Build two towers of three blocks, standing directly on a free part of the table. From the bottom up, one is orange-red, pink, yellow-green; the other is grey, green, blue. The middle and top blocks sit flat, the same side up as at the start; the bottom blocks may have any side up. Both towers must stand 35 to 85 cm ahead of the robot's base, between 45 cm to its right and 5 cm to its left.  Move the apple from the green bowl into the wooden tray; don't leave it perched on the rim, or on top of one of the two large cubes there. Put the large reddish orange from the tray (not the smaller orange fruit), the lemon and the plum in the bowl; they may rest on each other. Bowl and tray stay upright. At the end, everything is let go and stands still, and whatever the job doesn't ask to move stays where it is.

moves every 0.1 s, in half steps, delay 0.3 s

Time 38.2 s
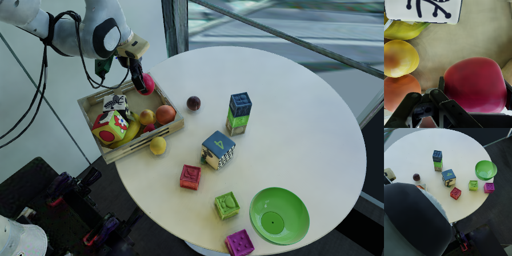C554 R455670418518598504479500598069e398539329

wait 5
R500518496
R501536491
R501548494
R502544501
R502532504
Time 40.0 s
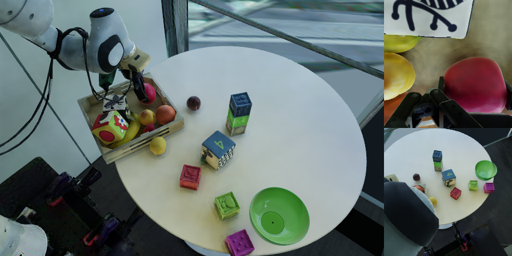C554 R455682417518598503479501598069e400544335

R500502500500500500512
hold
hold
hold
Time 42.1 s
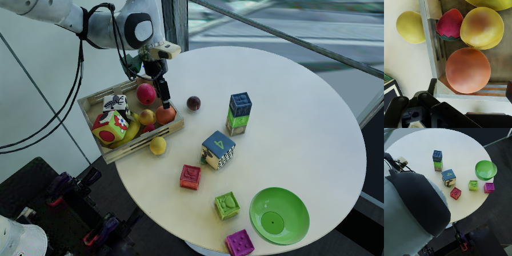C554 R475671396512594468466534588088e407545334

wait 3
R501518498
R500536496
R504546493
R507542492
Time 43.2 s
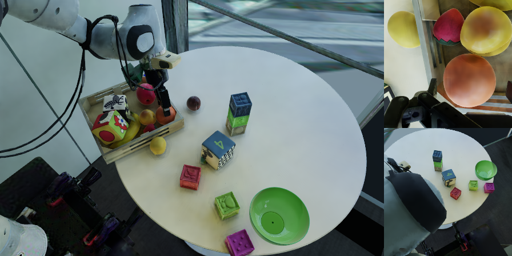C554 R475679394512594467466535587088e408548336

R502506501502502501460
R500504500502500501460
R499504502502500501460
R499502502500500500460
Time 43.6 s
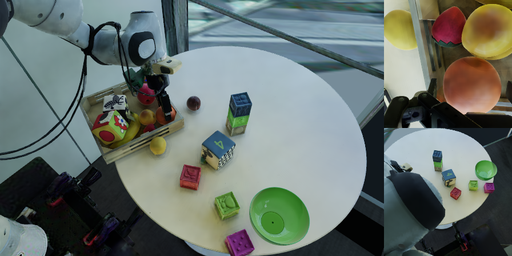C554 R476683393512594467466535587086e408549337

R499504502500500500460
R499504502500500500460
R499504502500500500460
hold
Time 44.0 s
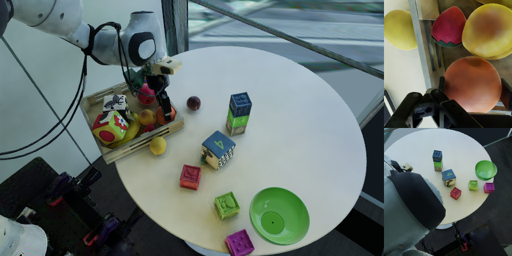C554 R476683393512594468466535588067e408549337

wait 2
R499478502
R499452502
R506414494500502500490
R512398484500504500490
R539416449501508503490
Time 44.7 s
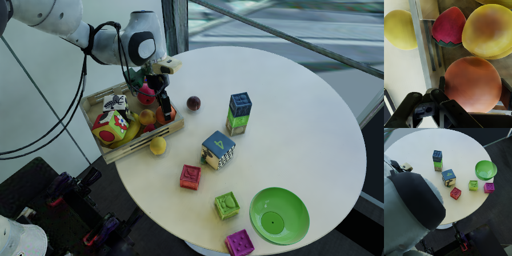C554 R476681393512594468466534588067e408548336

R560440422502510504490
R578464402506514506490
R574468405506514506490
R571476410505516507490
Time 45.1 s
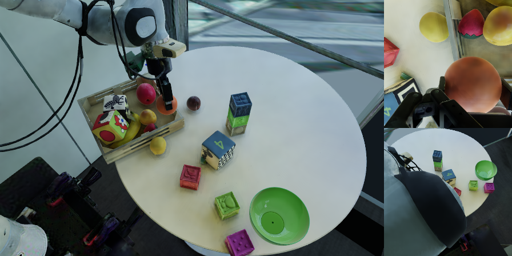C554 R481663387510594468470534589067e407540328

R574482409505518507490
R578486407508518507490
R578488407508520507490
R577492408508520507490
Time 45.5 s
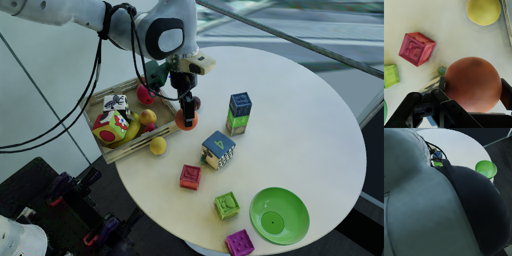C554 R498657366502596471481529594067e412537319

R579494409508520507490
R579496409507520504490
R577498408507518504490
R579500409509518505490
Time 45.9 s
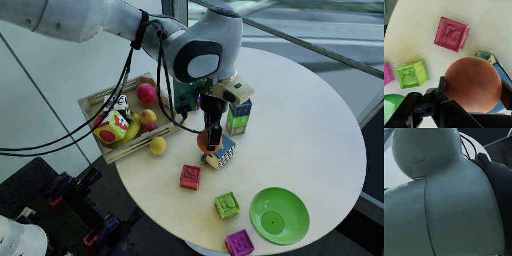C554 R514655345494597476495524597067e420538315

R580502410509518505490
R581506409507516504490
R580510410507514504490
R575514416507512504490
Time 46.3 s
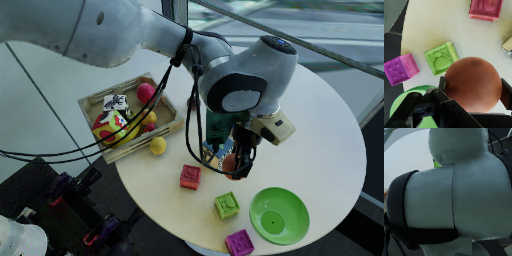C554 R531656324489598483509518598067e430543311

R572516421505510503490
R546518453503506502490
R528522477503504502490
R510510499
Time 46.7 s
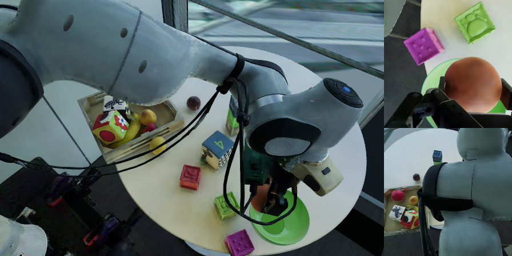C554 R547659304485598488519515597067e443552307

R504498500
R501492503
R499494502
hold
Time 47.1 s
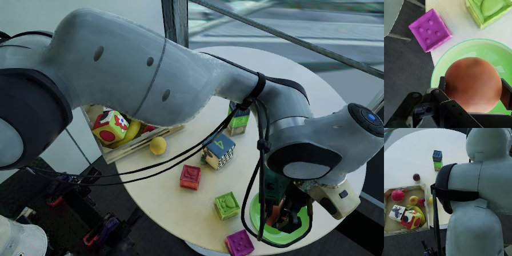C554 R552663299484598490522514597067e448558304

hold
hold
hold
hold
hold
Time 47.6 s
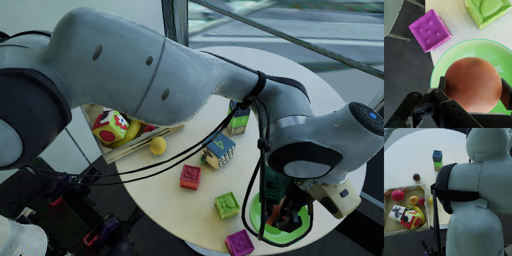C554 R552663299484598490522513597067e448558304

hold
R501520498
R502540497
R502554497
R503552499
R502542501
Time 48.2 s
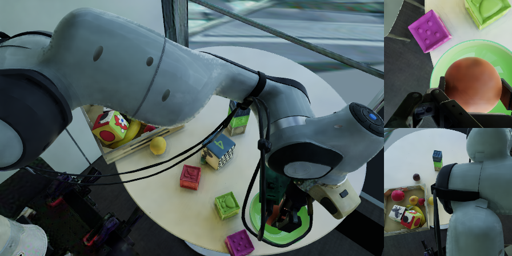C554 R552664299483598490522513597067e449559304

R501540498
R501540498
R502536501
R502528501
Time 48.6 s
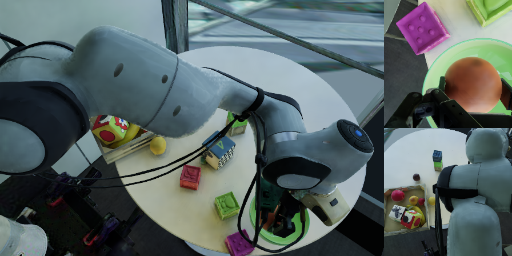C554 R552674299483598490522513597067e451563305

R503524499
R503516499
R503512499
R503504499
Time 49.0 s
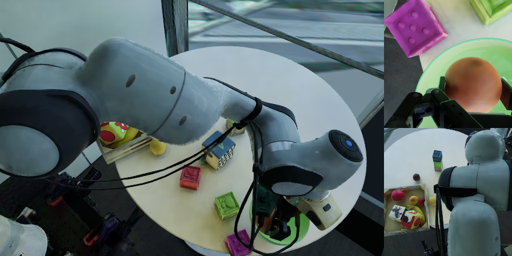C554 R552681299483598490522513597067e453566305

R501504498
R501504498498500499514
R500504500498500499512
R500504500498500499512
